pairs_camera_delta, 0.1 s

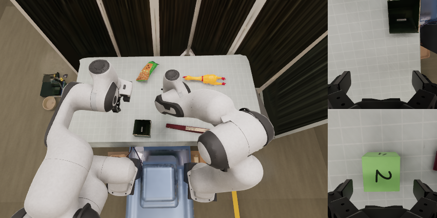R 37 -52 1080, -1 33 94, -5 94 -33, 85. L -228 -37 863, -3 33 94, -10 94 -33, 85. Camera 1123, 1 -33 -94

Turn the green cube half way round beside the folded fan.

R: position x=-2 y=+0 z=+5 rotation rx=-0.2 ry=+0.3 rz=+0.0
